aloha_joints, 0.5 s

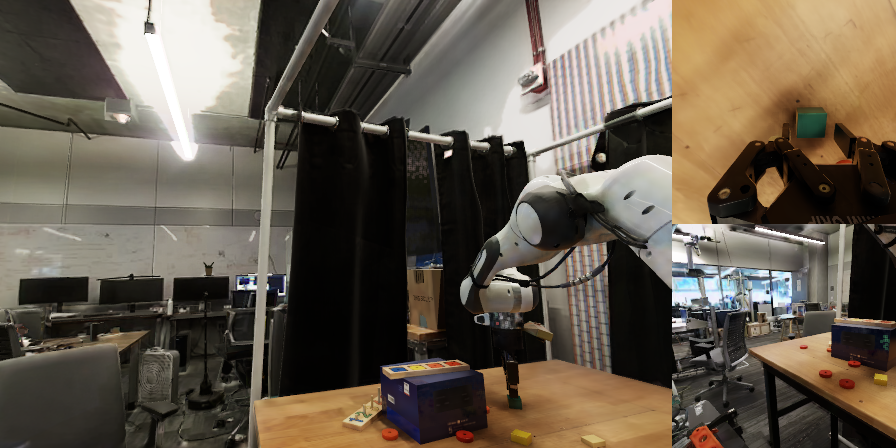R joints -10 35 -20 -92 14 125 -80, 617 -310 40, 0 -1 -100, -70 72 -1, 50. Camera -66 501 370, 90 -40 15, -40 -92 -3
[-0.178, 0.607, -0.347, -1.613, 0.246, 2.188, -1.396, 0.60]

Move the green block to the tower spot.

[-0.181, 0.624, -0.341, -1.625, 0.255, 2.216, -1.400, 0.60]
